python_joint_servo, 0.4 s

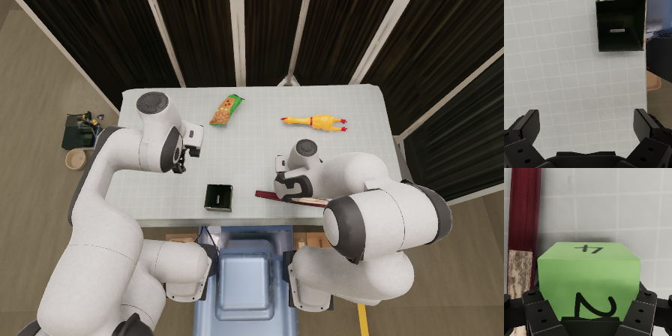R joints -15 6 26 -159 -10 163 -117, 369 -160 56, -1 -1 -100, 100 5 -1, 60. L joints -1 -40 0 -153 1 113 45, 335 246 320, 0 2 -100, -100 3 0, 85. Camera 27 1 1123, 33 2 -94, 7 -100 1
right.servo_j([-0.260, 0.098, 0.459, -2.774, -0.175, 2.846, -2.035])
right.gripper.move(0.060)
left.servo_j([-0.019, -0.700, -0.006, -2.666, 0.018, 1.973, 0.785])
left.gripper.move(0.085)

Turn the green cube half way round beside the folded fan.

right.servo_j([-0.238, 0.165, 0.411, -2.759, -0.280, 2.899, -1.994])
right.gripper.move(0.020)
